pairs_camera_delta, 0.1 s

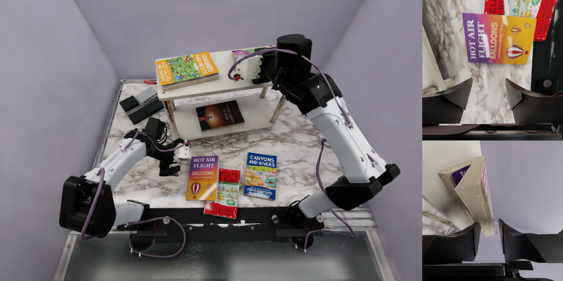R 193 -259 619, -18 -64 75, -3 -76 -65, 45. L -133 100 817, 66 39 64, -3 87 -50, 80. Camera 851, 0 -49 -87

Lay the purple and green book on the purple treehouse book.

R: position x=+6 y=+28 z=+30 rotation rx=-8.2 ry=+4.3 rz=-0.5 grip=+2 | L: position x=+0 y=+0 z=+0
